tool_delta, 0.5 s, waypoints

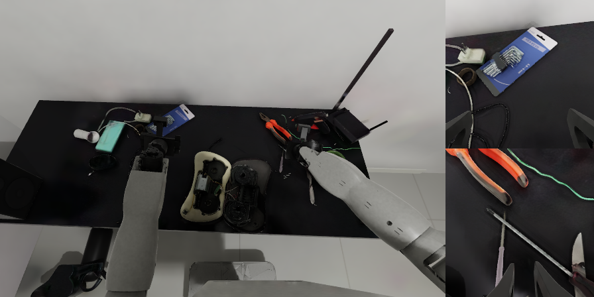R 297 803 415, 9 88 47, 98 0 -18, 18. L -224 720 434, -8 61 79, 99 16 -3, 89. Base. Camera 893, 0 88 47, 100 0 0

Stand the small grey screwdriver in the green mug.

R477467550497485508501 B500500501
